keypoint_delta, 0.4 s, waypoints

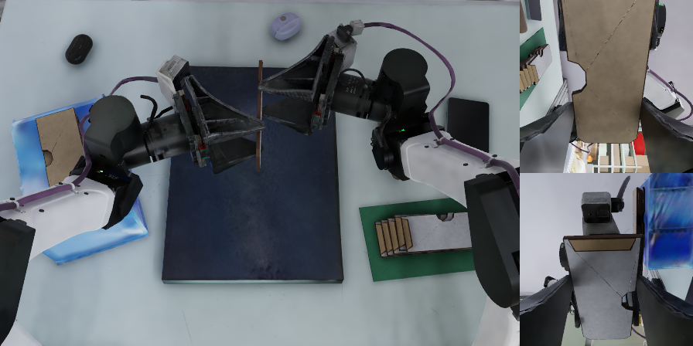R 13 666 403, -96 2 29, 1 100 -5, 62. L -10 665 341, 94 2 34, 1 -100 4, 62. Camera 880, 0 92 39, 100 0 0

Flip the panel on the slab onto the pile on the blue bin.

R500500500500477502501522499 L500500500500511500501487502
